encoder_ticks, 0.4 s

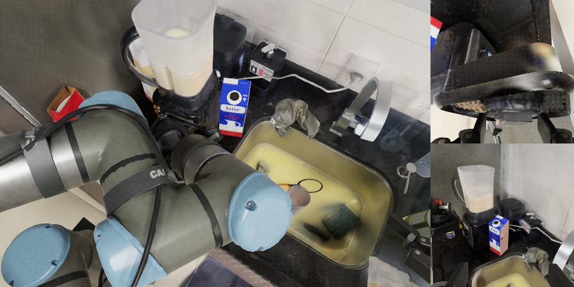R joints -82 -65 -135 -17 138 -29, 379 -180 563, 44 82 -38, 88 -47 0, 87. L joints -119 -72 -123 -84 139 77, 309 207 450, 26 70 -66, -94 35 0, 62. Camera 146 -5 939, 37 24 -89, 55 -84 0
1121,1309,517,1856,3620,1721,87,689,1231,652,1087,3633,2929,62

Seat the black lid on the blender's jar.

1121,1309,517,1856,3620,1721,88,708,1345,628,1249,3615,3267,21
